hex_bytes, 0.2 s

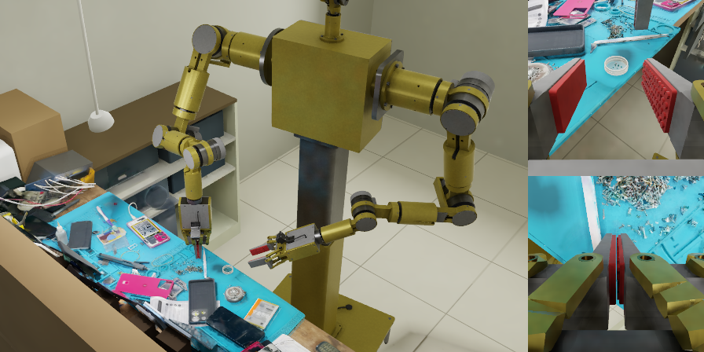R -200 1250 1410, 0 100 1, -100 0 -2, 1. L -29 1218 1353, -90 42 5, 6 1 100, 44. Base. Camera 1283, 0 56 83, 100 0 0

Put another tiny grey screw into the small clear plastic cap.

7FF8018237FC8057C4FE380080080080080080073A800800800
